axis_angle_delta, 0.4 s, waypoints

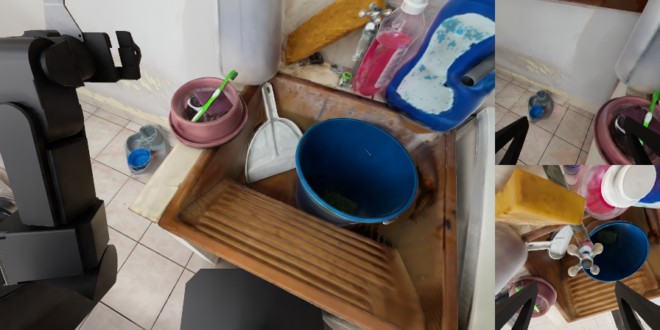R 706 -220 566, -5 -2 -100, -71 -70 5, 80. L 583 272 500, 88 0 -48, 0 -100 -1, 99. Base. Camera 216 24 742, 49 0 -87, 0 -100 0

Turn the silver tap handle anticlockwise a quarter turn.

right position: 0.0 -0.3 -0.1; rotation: -0.89 0.22 -0.39 0.5; gripper: 7.9
left position: 0.0 0.0 0.0; gripper: 9.9
base: 0.0 0.0 0.0
